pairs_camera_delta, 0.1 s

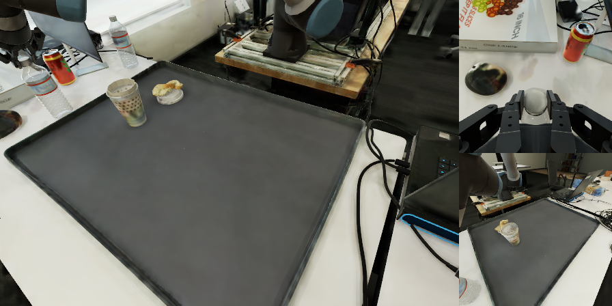R -570 -259 649, -47 28 84, 57 -63 53, 29. Camera 454, -7 -68 -73

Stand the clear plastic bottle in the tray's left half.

position x=-3 y=-29 z=-31 rotation rx=+0.0 ry=-0.2 rz=+0.2 grip=-29
